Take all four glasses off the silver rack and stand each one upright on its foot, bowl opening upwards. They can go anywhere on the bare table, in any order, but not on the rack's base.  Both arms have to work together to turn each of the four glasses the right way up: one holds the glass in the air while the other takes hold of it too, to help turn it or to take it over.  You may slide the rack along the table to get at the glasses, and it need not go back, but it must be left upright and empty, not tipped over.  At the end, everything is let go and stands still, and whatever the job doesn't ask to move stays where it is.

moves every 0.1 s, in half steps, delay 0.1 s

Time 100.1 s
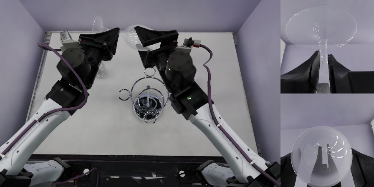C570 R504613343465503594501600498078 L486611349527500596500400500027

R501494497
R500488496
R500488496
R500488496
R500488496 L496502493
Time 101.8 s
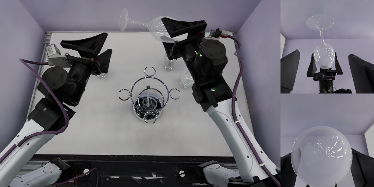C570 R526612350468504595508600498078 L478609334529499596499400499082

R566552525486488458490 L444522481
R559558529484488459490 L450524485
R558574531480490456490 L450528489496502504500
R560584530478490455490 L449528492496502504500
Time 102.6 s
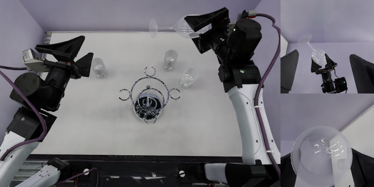C570 R550619359470522593543590493078 L463608332526499596499400499085

R563576522479492459490 L471528496495504503500
R564580521478492455490 L492528493495506503500
R554572518480492461490 L501526493496506502500
R560578517479492459490 L497524495
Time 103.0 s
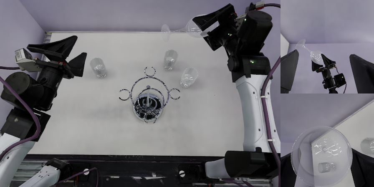C570 R561624364475531592560580490078 L458608332527499596500400499085

R564584515478492455490 L496524496
R553574512479492463490 L494520496
R557578512479494459490 L493516499
R563584509478494455490 L496506500
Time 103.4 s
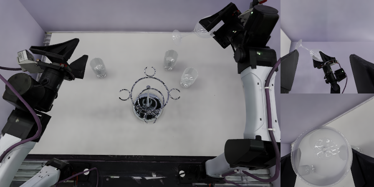C570 R570630367479539590574567488078 L459611331529501596500400501085

R550572506479496463490
R560578508479498459490 L500496500
R565586505477498453490 L499494498
R569594504478498446490 L500494500
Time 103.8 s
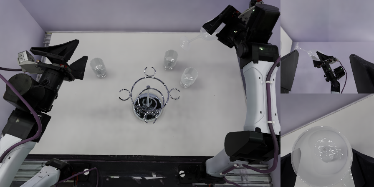C570 R577636369484546587584552488078 L458612331529502596501400502085

R571600503478500442490 L500494500
R564606493477500440490 L498496501
R558612487474500439490
R545630482476500447490
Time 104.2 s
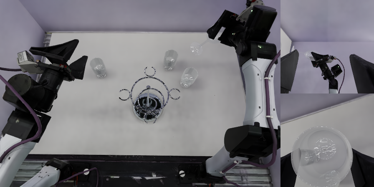C570 R584642370494551586594532488078 L458612331529501596500400501085

R536630482479500454490
R523618484486500462490
R512586487493500472490
R506554495501500479490
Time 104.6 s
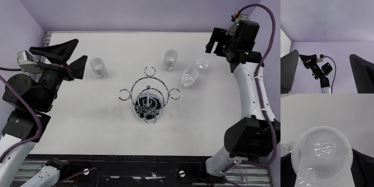C570 R591664368506562578599509485078 L458611331528501596500400500085

R504536496504500487490
R505530493504500489490
R503528492503500492490
R502524490501502493490
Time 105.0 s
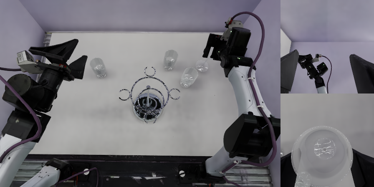C570 R591671368508561579599504486078 L458611331528501596500400500085

R501522488499502494490
R502522486497502495490
R499526485497502495490
R499532485496500496490
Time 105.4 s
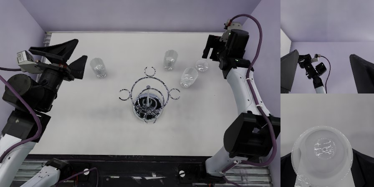C570 R591673369509559580599504486078 L458611331528501596500400500085

R500530482495500494490
R499522485496500496490
R499518485496500496490
R498518483494502496490
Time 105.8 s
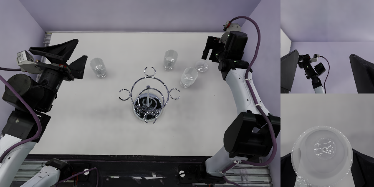C570 R591674369509558581599503486078 L458611331528501596500400500085

R498520483494502496490
R497520481494502496490
R498516483494500496490
R498506487
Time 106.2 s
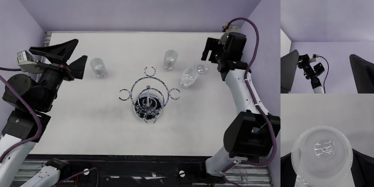C570 R591676368510559580599502486078 L458611331528501596500400500085

R500500491
R501500493
R500500496
R500500496
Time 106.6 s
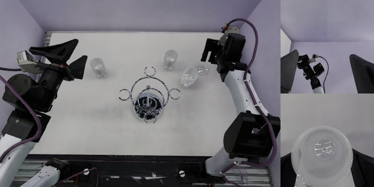C570 R591676367511560580599501486078 L458611331528501596500400500085

R498500496
hold
hold
hold
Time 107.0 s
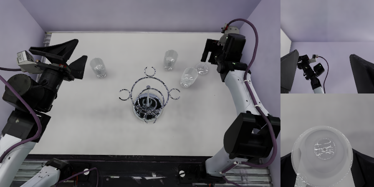C570 R591676367511560579599501486078 L458611331528501596500400500085

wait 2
R498502501
R500506500
R500508500
R500512500
R500512500
R499512503
R499512503500500500514
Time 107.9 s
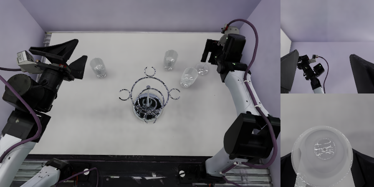C570 R591676366511560579599501486078 L458611331528501596500400500085

R499512503500500500509
R499512503500500500508
R501512502
R500512500
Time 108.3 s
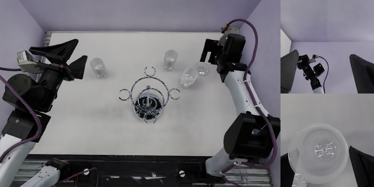C570 R591676367511560580599501486085 L458611331528501596500400500085

R500510500
R500508500
R498498487
R498486474
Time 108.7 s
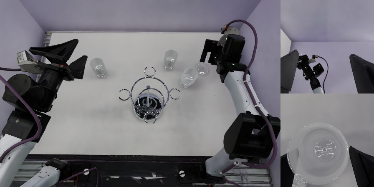C570 R591677367511559580599501486085 L458611331528501596500400500085

R494464447
R490438427
R487416411504500500500
R487408403506500499500
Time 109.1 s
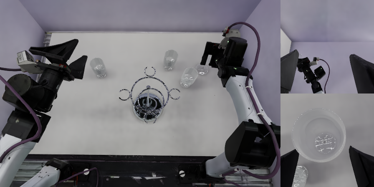C570 R590672360511559580599501486085 L458611331528501596500400500085

R489416420515500499500
R491426437523500497500
R495444462528500497500
R500444487536500496500
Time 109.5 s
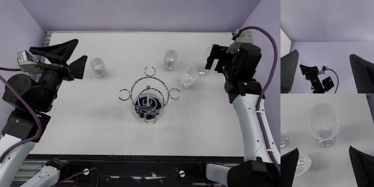C570 R588656348512548587599501486085 L458611331528501596500400500085

R502458504528502497500
R504470512519500497500
R504484512511500499500
R502494508
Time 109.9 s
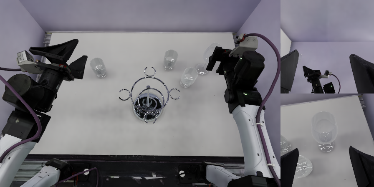C570 R588650346512537592599501486085 L458611331528501596500400501085

R503500505
R502502504
R502502504
R502504504
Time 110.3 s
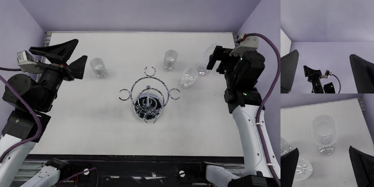C570 R588649347512535593599501486085 L458611331528501596500400501085

R501504502
R501506502
R501506502
R501506502
R501506502
R499506503
R499506503
R499504503
R501504502
hold
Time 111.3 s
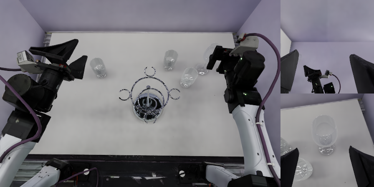C570 R588649347512535593599501486085 L458611331528501596500400501085

hold
hold
hold
hold
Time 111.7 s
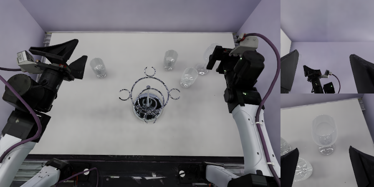C570 R588650347512535593599501486085 L458611331528501596500400501085

hold
hold
hold
hold
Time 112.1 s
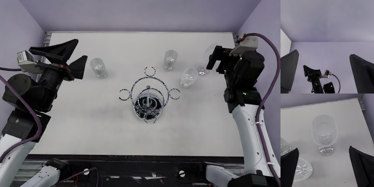C570 R588650347512535593599501486085 L458611331528501596500400501085

hold
hold
hold
hold
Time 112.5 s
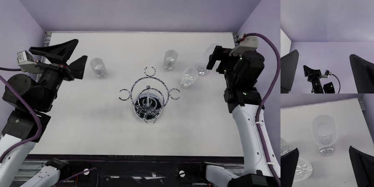C570 R588650347512535593599501486085 L458611331528501596500400501085

done
